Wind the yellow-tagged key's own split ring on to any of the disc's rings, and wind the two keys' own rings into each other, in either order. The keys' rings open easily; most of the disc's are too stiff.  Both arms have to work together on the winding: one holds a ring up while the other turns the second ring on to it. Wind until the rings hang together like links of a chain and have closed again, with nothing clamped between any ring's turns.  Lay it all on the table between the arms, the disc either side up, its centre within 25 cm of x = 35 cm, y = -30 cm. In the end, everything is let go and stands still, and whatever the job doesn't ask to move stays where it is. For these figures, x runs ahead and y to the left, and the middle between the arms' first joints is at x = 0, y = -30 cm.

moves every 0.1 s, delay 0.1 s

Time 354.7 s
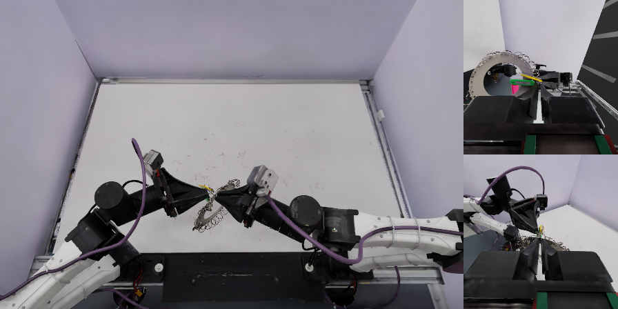C559 R490651318411501545545507589002 L484650320590499544494401510003

R498501499
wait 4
R501500495501493500499 L502499497502504499498
R503499491501487500499 L503499494504510498498
R505499487502482500499 L505498489506515498498
R506499482503478500499 L506498486507520498498
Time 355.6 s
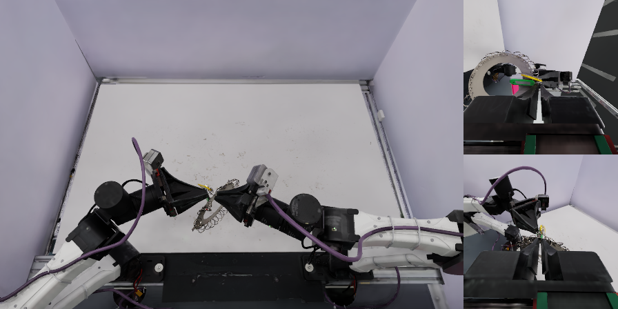C559 R490651318409500541541507591002 L484650320591497541493401508003

R508497479503476500499 L507497483507521498498
R508497478503476500499 L506497483507520498498
R508498477504475500499 L506497483507518499498
R508498476504475500499 L506498483507516499498
